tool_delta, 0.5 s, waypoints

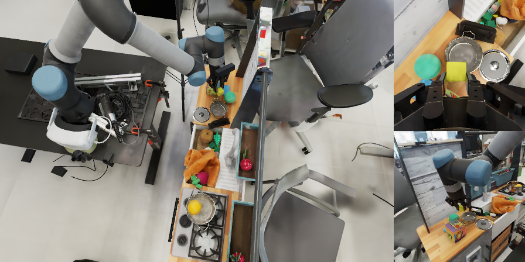R 112 943 606, 13 94 -31, -86 -5 -51, 28. Camera 1190, 0 93 36, 100 0 0

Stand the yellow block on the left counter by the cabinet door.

R339427459506501486473
